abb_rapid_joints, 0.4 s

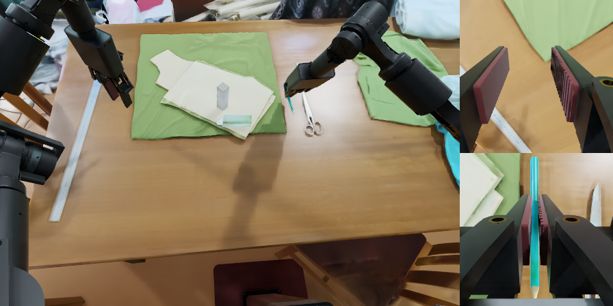R joints -31 85 68 -64 21 88 42, 631 -53 47, 40 4 -92, 7 -100 -1, 5. L joints 27 53 -66 -70 -61 113 -3, 559 459 142, 1 1 -100, -56 -83 -2, 38. Camera 74 215 755, 44 -7 -90, -7 -100 4
T_ROB_R: MoveAbsJ [-31.0,84.7,67.8,-63.8,21.5,88.4,41.7], vmax, fine, tool0;
T_ROB_R: g_MoveTo 5.3;
T_ROB_L: MoveAbsJ [27.3,52.7,-65.6,-70.0,-61.5,112.5,-3.4], vmax, fine, tool0;
T_ROB_L: g_MoveTo 38.1;

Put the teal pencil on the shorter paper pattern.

T_ROB_R: MoveAbsJ [-20.4,92.4,61.8,-46.3,29.2,73.6,22.7], vmax, fine, tool0;
T_ROB_R: g_MoveTo 0.0;
T_ROB_L: g_MoveTo 40.0;
